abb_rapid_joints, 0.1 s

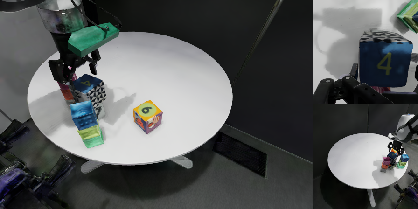R joints 1 16 -7 -140 6 156 -102, 477 -54 164, -1 1 -100, -100 -3 1, 84. Camera 247 -426 493, 61 29 -74, 50 -87 7
MoveAbsJ [1.4,15.6,-7.4,-140.4,6.0,155.7,-102.3], vmax, fine, tool0;
g_MoveTo 83.9;

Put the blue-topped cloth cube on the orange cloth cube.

MoveAbsJ [1.1,20.6,-6.7,-139.4,7.5,159.9,-102.5], vmax, fine, tool0;
g_MoveTo 84.2;
